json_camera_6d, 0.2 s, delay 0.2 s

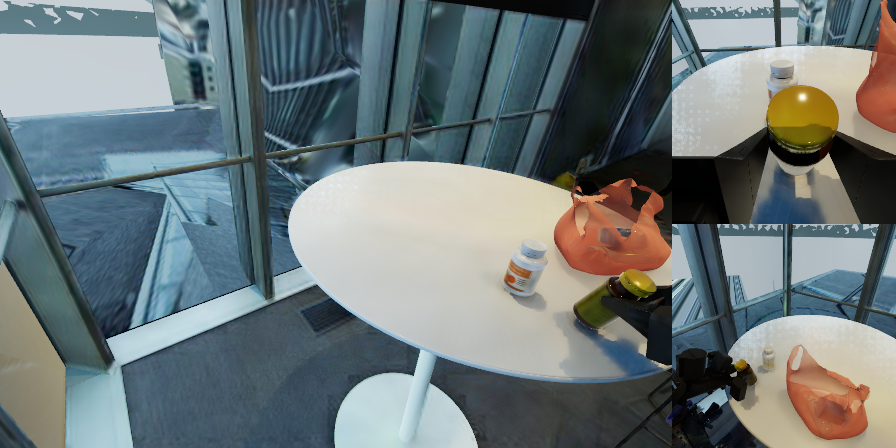R 422 109 487, -50 -13 86, 86 -22 47, 47. Camera 395, 4 -87 -49
{"arm": {"position": [0.422, 0.109, 0.487], "rotation": [-0.125, -0.968, -0.219, 0.857, -0.216, 0.467], "gripper": 0.047}}

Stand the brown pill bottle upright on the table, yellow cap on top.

{"arm": {"position": [0.421, 0.115, 0.489], "rotation": [-0.058, -0.936, -0.349, 0.855, -0.227, 0.467], "gripper": 0.041}}
